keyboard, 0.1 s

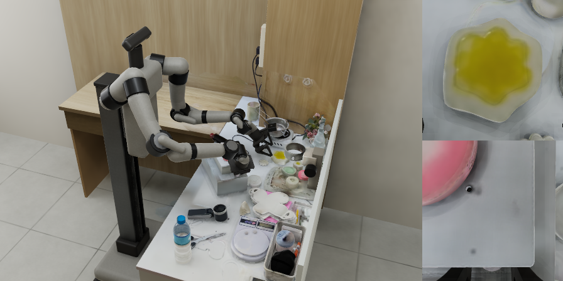R 117 1203 1506, -12 91 40, 96 1 28, 26. L 291 1247 1750, 69 71 -10, -14 0 -99, 89. Camera 1310, 0 56 83, 100 0 0

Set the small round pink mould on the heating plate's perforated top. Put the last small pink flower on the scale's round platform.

-
